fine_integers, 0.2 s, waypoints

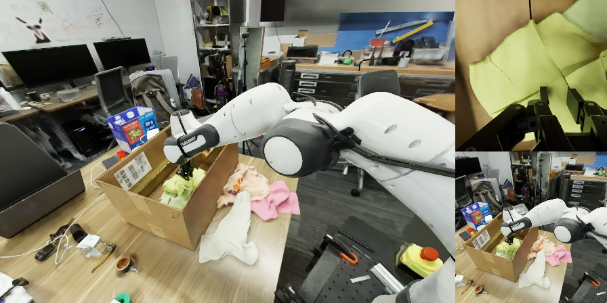R 790 125 83, 10 5 -99, -42 91 0, 23. Camera 182 340 680, 64 -48 -60, -63 -77 -5
78987,12541,8330,-6543,29600,438,2286

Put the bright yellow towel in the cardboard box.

79159,12468,8317,-6571,29637,-101,3644
